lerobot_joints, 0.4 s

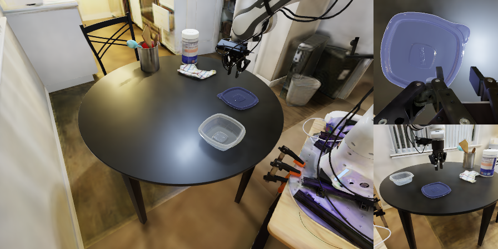R joints -15 17 -3 -118 2 136 75, 563 -178 138, 0 0 -100, 100 -4 0, 40. Camera 208 678 631, 43 -58 -69, -79 -61 2
{"j1.pos": -14.6, "j2.pos": 17.5, "j3.pos": -2.9, "j4.pos": -118.0, "j5.pos": 1.5, "j6.pos": 135.6, "j7.pos": 74.9, "grip.pos": 45}

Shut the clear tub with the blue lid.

{"j1.pos": -15.3, "j2.pos": 31.8, "j3.pos": -4.9, "j4.pos": -109.6, "j5.pos": 5.0, "j6.pos": 141.4, "j7.pos": 84.1, "grip.pos": 46}
